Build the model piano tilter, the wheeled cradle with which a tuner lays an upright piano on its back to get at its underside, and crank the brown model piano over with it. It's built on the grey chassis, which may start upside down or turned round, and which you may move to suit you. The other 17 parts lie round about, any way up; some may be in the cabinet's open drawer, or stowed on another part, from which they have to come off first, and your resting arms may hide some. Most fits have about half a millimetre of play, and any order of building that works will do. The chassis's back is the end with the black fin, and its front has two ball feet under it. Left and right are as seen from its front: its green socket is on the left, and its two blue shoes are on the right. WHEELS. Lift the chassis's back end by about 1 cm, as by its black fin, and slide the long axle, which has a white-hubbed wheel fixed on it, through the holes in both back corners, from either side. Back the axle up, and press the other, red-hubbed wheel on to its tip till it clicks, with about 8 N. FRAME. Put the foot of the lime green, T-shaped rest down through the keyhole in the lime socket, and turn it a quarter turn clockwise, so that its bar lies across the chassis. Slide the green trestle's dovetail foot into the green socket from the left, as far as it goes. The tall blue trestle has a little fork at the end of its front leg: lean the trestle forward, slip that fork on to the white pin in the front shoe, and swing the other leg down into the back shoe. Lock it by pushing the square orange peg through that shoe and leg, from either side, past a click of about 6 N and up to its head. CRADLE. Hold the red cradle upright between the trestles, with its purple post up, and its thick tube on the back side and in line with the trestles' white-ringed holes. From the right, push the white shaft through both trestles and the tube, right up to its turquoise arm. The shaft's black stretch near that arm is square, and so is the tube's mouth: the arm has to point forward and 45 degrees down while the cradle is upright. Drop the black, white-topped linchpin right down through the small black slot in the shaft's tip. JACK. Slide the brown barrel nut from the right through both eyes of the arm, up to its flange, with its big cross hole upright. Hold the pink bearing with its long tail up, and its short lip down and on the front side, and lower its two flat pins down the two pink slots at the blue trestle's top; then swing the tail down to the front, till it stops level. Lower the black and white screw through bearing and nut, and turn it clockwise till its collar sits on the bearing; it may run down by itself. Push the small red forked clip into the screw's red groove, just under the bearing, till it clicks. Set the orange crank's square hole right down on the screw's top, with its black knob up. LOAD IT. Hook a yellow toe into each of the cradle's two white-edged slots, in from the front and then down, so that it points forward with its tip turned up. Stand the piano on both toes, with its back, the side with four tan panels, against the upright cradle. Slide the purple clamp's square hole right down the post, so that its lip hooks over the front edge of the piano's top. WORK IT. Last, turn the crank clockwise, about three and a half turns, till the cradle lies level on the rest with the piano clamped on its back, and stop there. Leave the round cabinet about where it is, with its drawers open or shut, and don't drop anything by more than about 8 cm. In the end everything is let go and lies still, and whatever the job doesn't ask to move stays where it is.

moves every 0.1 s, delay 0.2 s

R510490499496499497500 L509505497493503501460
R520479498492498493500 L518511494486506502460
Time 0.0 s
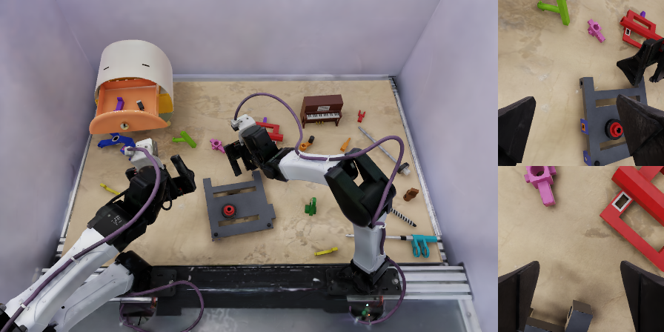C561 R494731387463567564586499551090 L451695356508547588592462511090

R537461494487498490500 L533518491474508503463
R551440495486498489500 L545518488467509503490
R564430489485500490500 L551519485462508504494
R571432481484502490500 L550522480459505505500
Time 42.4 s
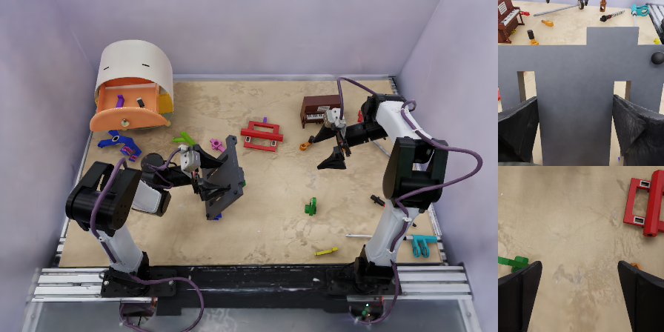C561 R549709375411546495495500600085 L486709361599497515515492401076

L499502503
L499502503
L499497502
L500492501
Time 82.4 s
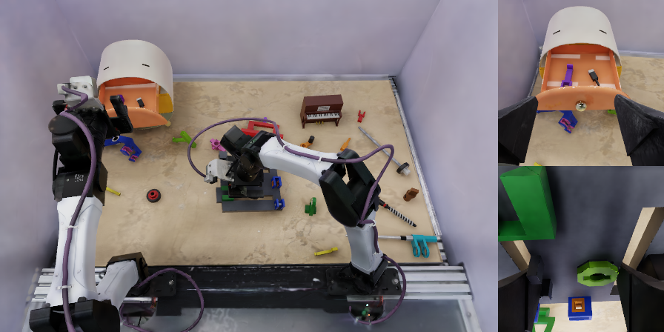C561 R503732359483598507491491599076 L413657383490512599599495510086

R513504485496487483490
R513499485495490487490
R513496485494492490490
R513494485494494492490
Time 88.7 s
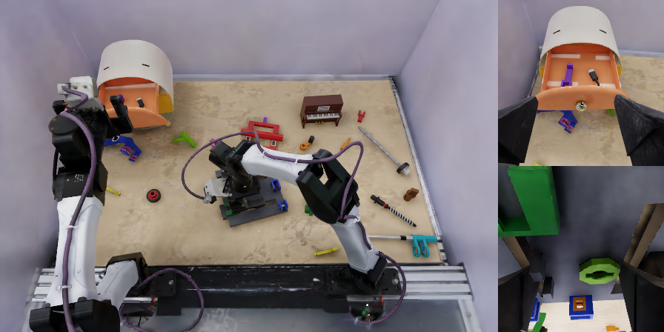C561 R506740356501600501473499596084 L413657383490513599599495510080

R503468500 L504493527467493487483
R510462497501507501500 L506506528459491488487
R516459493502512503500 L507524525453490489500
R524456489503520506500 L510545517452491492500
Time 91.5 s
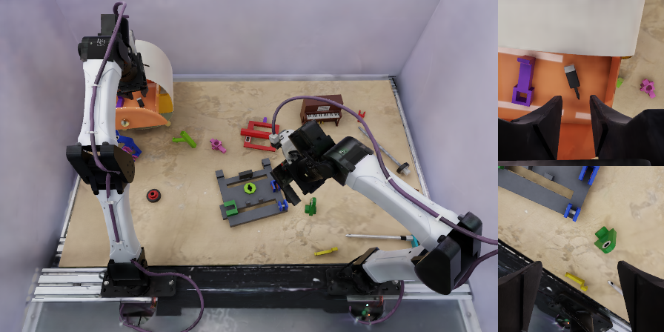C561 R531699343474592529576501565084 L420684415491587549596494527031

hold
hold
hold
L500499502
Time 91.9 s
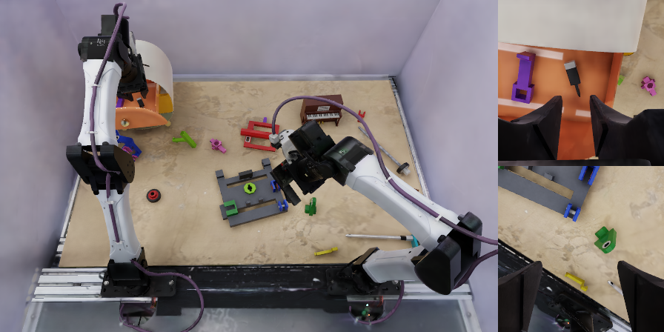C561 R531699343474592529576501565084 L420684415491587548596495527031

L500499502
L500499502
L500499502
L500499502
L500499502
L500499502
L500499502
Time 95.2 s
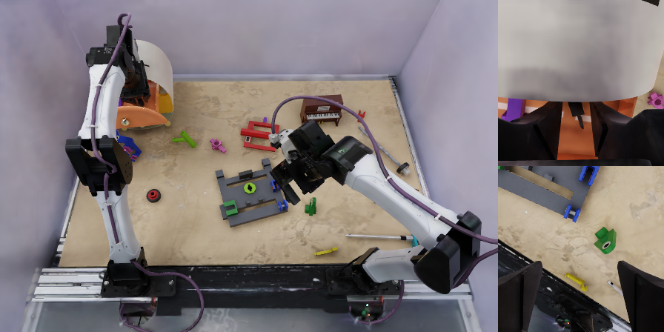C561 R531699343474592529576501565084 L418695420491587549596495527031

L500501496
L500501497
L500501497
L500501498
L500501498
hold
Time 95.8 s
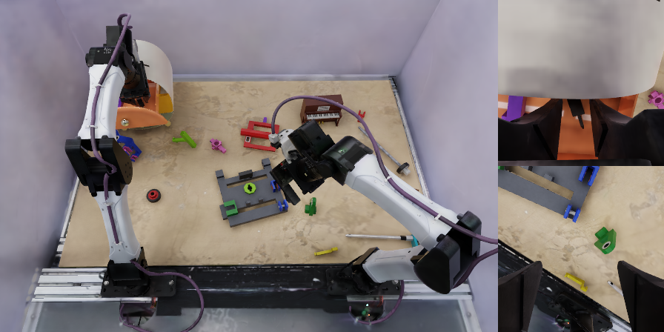C561 R531699343474592529576501565084 L418695419491587549596495527031

L499501500499499500469
L500501500499499500469
L501501501500500500480
L502501506502500500487
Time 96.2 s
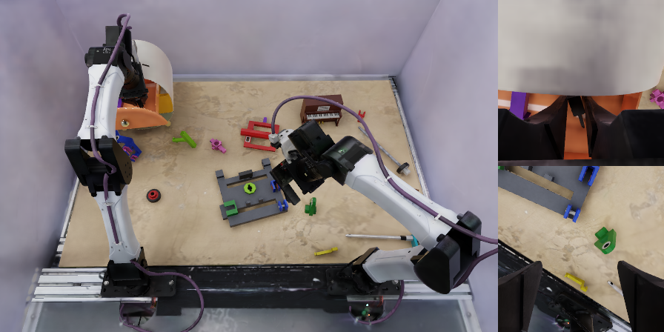C561 R531699343474592529576501565084 L418695418491588547596495528016

L502501507502500500487
L502501507502500500487
L502500507
L502500507
L502500506
L502500506
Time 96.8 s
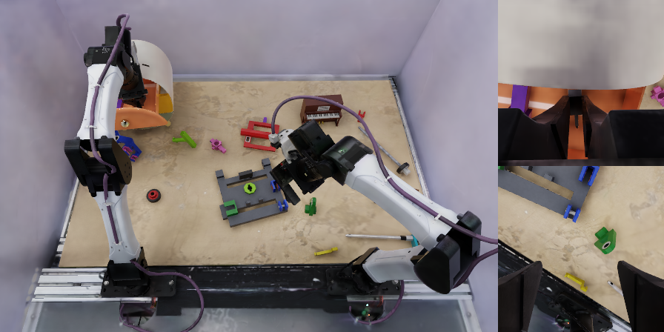C561 R531699343474592529576501565084 L418695417491588546596496528013

L501500505
L501500504
L500500504
L501500502
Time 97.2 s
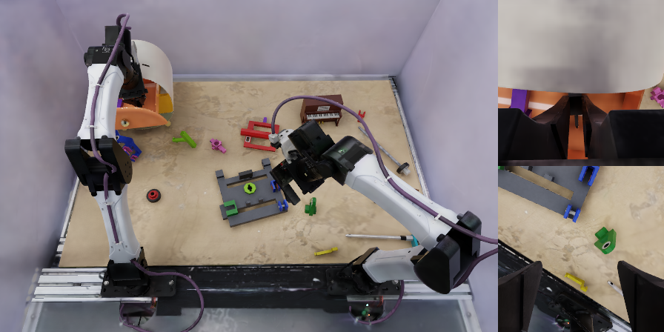C561 R531699343474592529576501565084 L418695418491588546596495528013

L500500501
hold
hold
hold
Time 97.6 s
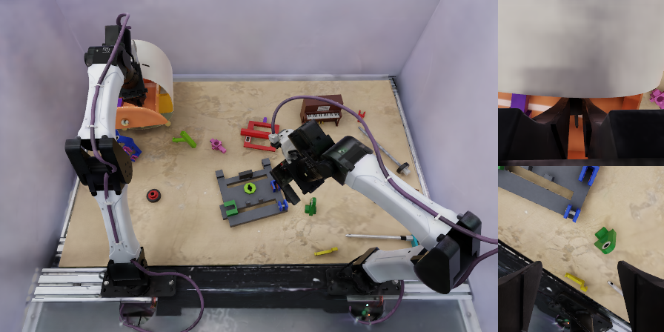C561 R531699343474592529576501565084 L418695419491588547596495528013

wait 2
L502494497
L504488495501500500490
L504476492503500501490
L505464489505500501490
L506452486509501502490
L506442484512501503490
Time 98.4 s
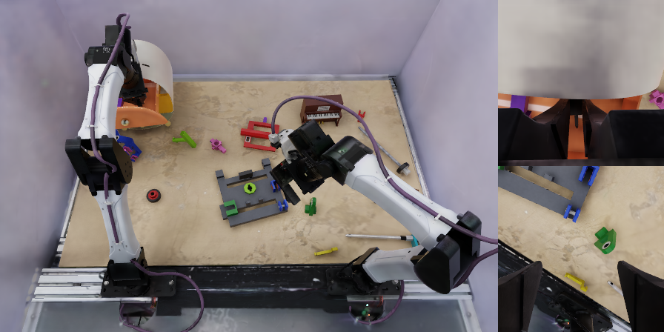C561 R531699343474592529576501565084 L418695419491588547596495528013

L505436481514500503490
L505435479515500504490
L504442475512501505490
L504451472509502506490
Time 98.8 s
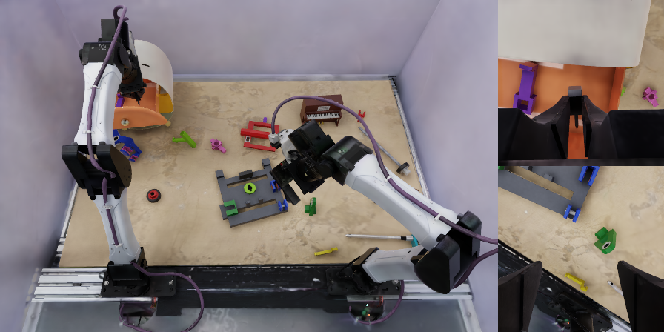C561 R531699343474592529576501565084 L419681417489582556596494527013

L504457468506504508490
L504461463503505509490
L503459454500508512490
L503457446498510514490
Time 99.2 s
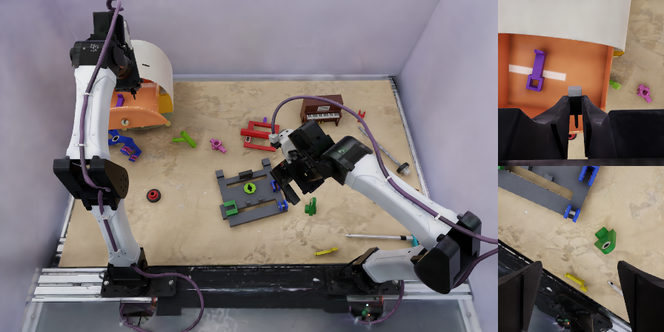C561 R531699343474592529576501565084 L421672412487577562597496526013

L500461430495509516490
L497462417494507516490
L486488411494494510490
L476515412493481504490
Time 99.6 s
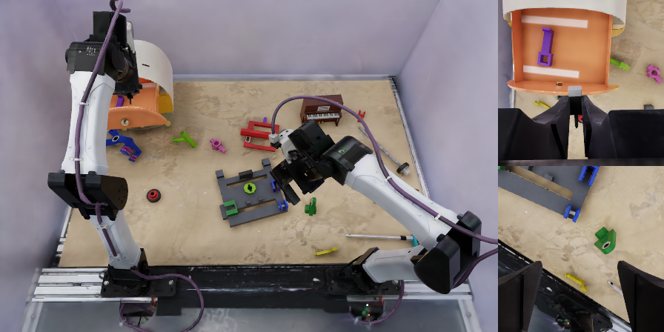C561 R531699343474592529576501565084 L423663399484578561598507518013

L469546424493468498490
L468557443497460494490
L466563459502453493490
L466564466506450492490
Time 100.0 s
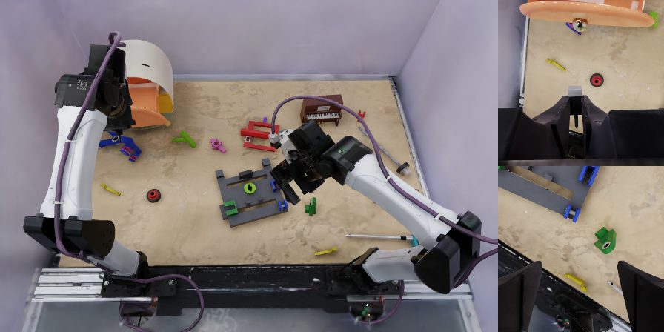C561 R531699343474592529576501565084 L419670372473583549595513530013

L468563471510448494490
L468562473512447495490
L468562476513446497490
L468563477514445498490
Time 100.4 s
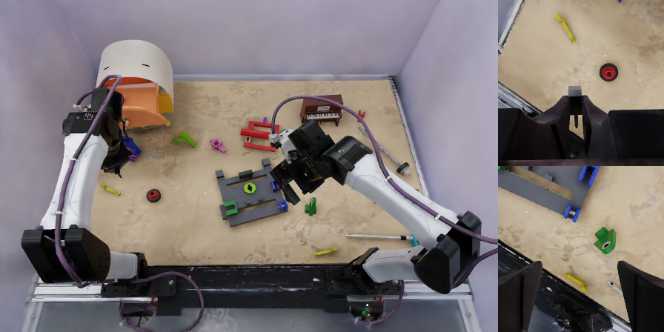C561 R531699343474592529576501565084 L409695358461588528572510568013

L467564477514445501490
L467564477513445503490
L470552482512452505490
L474543488511460505490
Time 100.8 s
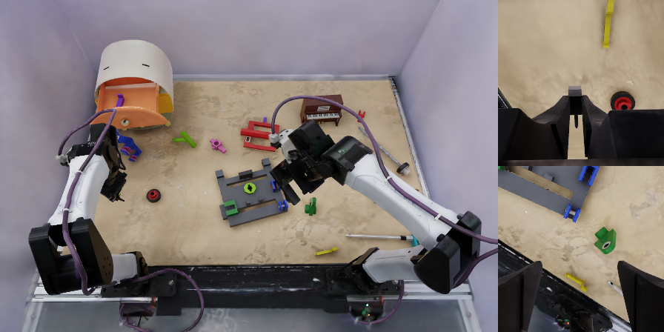C561 R531699343474592529576501565084 L401718348454588509528505596013

L480528494509471506490
L484518495507479505490
L488507497504487505490
L490502496501492504490
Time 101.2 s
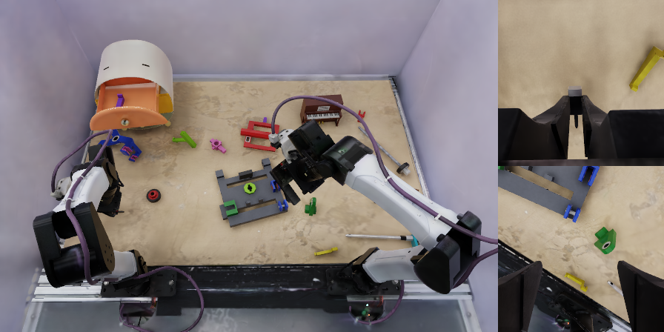C561 R531699343474592529576501565084 L395733343451587498491498600013

L493500494499495503490
L494499492497497503490
L494499491497497503490
L495499490496497503490
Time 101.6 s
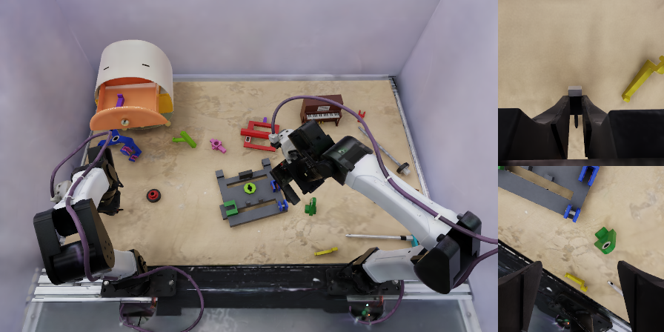C561 R531699343474592529576501565084 L393734344450587499484492598013

L496499490497498502490
L498500491497499501490
L499500493
L501500495
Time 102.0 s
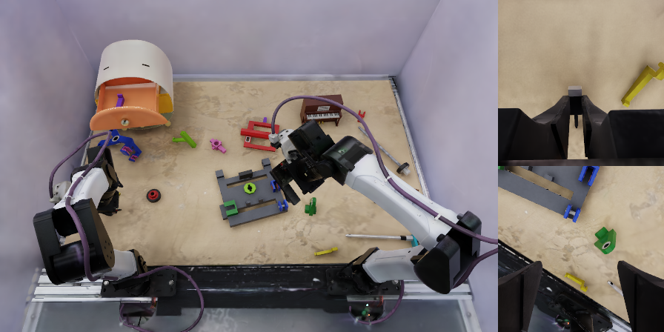C561 R531699343474592529576501565084 L392734343448585497482493598013

L501500497
hold
hold
hold
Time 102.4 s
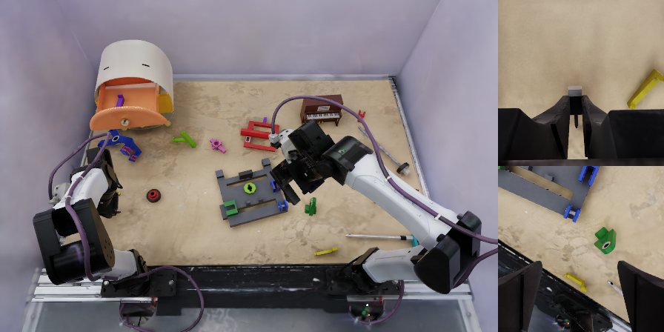C561 R531699343474592529576501565084 L392734342448585495482495598013

hold
hold
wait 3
L500502501500501498490
L500506501501501496490
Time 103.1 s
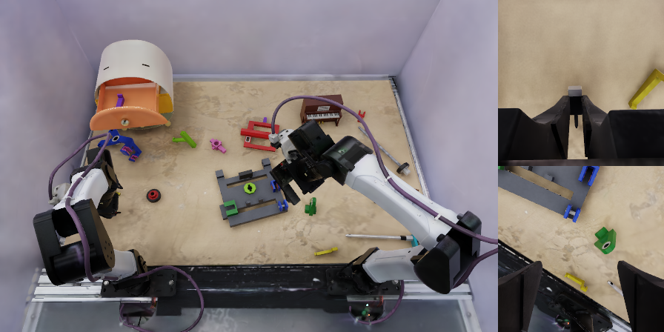C561 R531699343474592529576501565084 L392734341448585495482495598013

L501506501501500496490
L502509503502501495490
L504510506503501494490
L504509507503501494490
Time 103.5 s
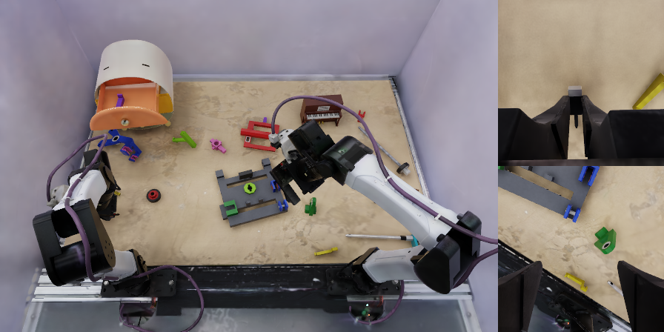C561 R531699343474592529576501565084 L391735340449586494481496598013

L504510507503501495490
L504511508502501495490
L504511507502501496490
L503512506501501496490
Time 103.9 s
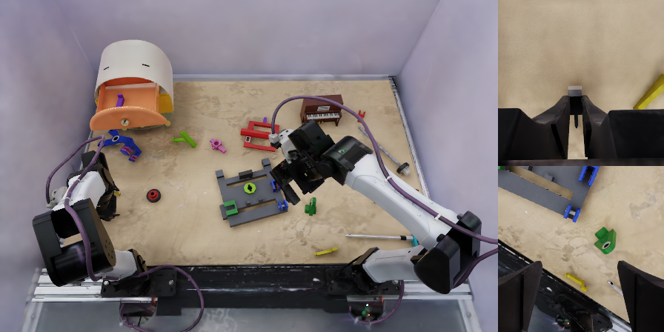C561 R531699343474592529576501565084 L391736340451587495481495598013

L503512506502501497490
L503511506502501497490
L503509506502501497490
L503506507502501497490
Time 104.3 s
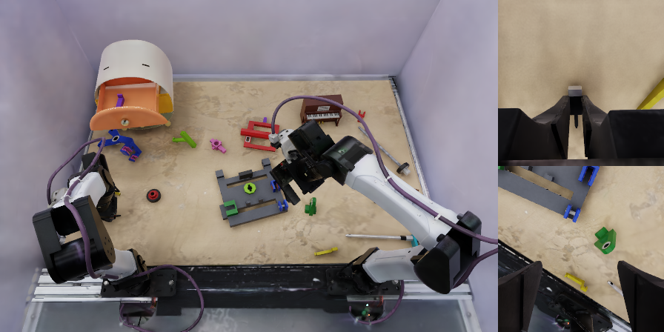C561 R531699343474592529576501565084 L391738340452587495481495598013

L503505506501501497490
L504505506501501497490
L504505505501500497490
L503504505
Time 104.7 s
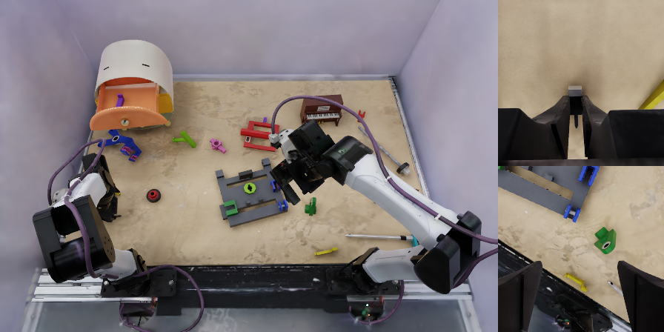C561 R531699343474592529576501565084 L391739340452588496482495598013

L502502505
L501500504
L500499503
L500500500500500500490
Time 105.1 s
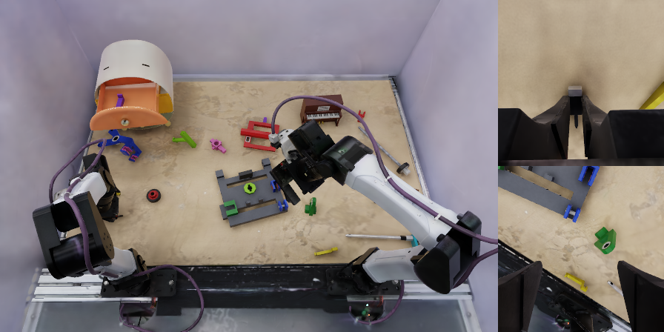C561 R531699343474592529576501565084 L392740341454589496482495598013

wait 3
L500500500500500500514
L500500500500500500514
L500500500500500500513
hold
hold
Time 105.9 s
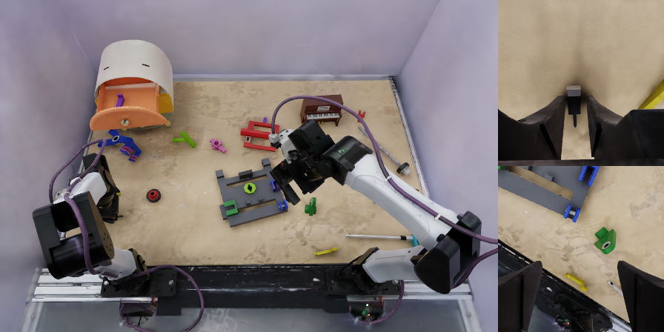C561 R531699343474592529576501565084 L392740341454589496482495598025

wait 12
L503494499
L505488499
L508475501
L509462505502500500500
L507442518508502499500
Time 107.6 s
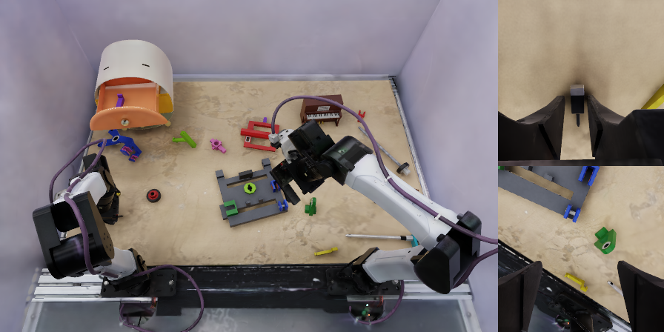C561 R531699343474592529576501565084 L393740340455589494482498598025

L506429524512504496500
L507422528515507494507
L509420529516510492507
L510421529517513491505
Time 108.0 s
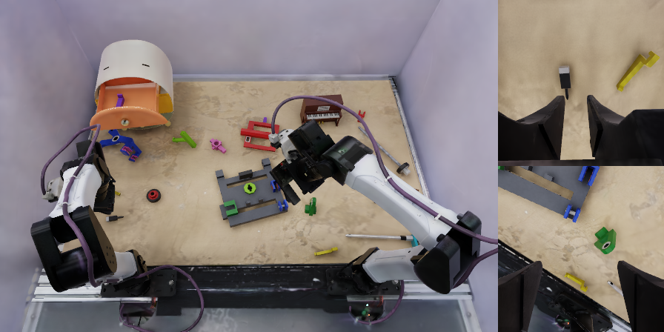C561 R531699343474592529576501565084 L394721347456590504484488598027

L509421529517515491500
L509421530518517493500
L510420532518519495500
L511423536518523497500
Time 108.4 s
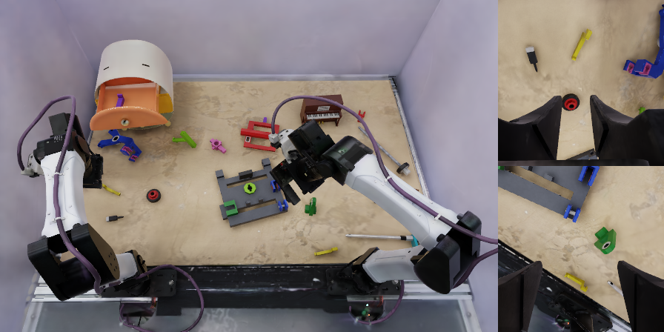C561 R531699343474592529576501565084 L394700356462590521492474596032

L511425539517526499500
L512430545516533503500
L513432549515538507500
L513445552512543512500
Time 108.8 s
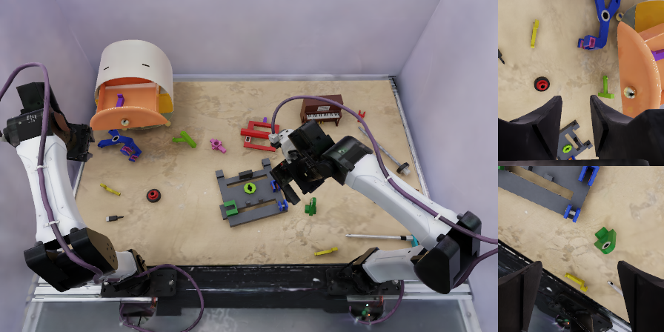C561 R531699343474592529576501565084 L396676368470585544509457590032

L514457552510546517500
L515477550505548521500
L516488548503548524500
L514499545502547526500
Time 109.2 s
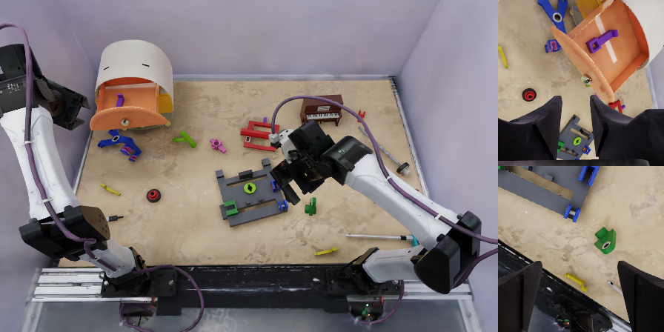C561 R531699343474592529576501565084 L397661383481578560543452576032

L512505543501545527500
L509506540502542526500
L507503542504539525500
L506503542505536523500
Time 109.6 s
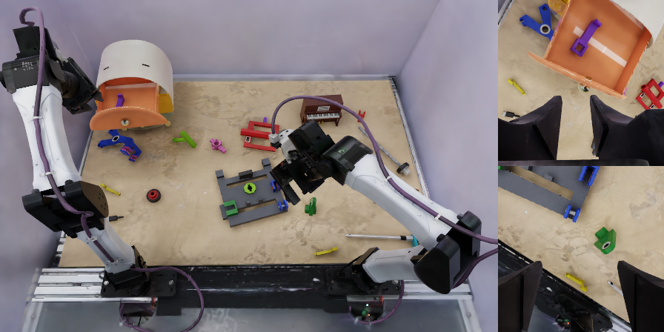C561 R531699343474592529576501565084 L401666394491579560579468553032

L506504542506534522500
L505510540504528517500
L504516538502523514500
L502515533501515509500
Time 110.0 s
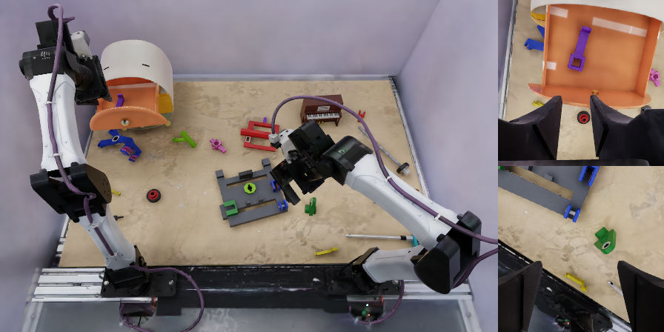C561 R531699343474592529576501565084 L403673402497582557596486525032

L501514528501510506500
L502506522503506504500
L502501517503504503500
L503493515505504503500
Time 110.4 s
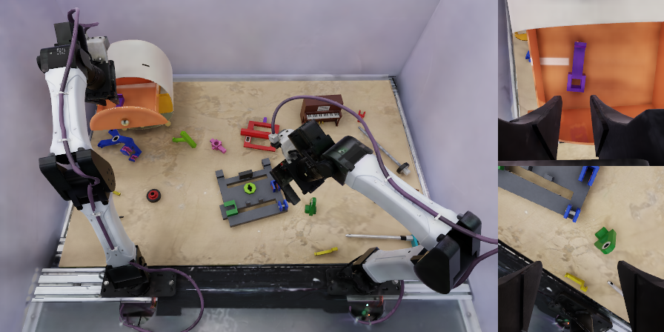C561 R531699343474592529576501565084 L404683408500586551599493512032

L504490514506503502500
L504490511506503502500
L504489510506503502500
L505489510506503502500
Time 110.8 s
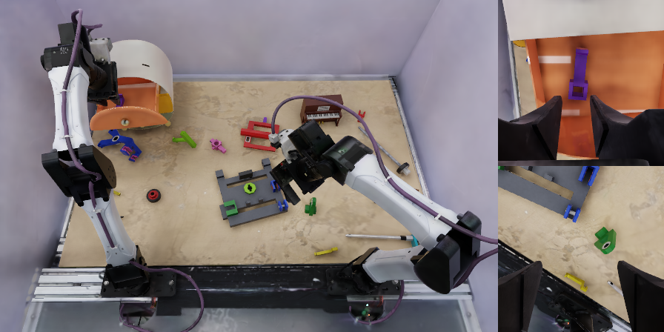C561 R531699343474592529576501565084 L403685410500587550599494511032

L505489510506503501500
L504489510506502501500
L502489509506501501500
L500492507505500501500
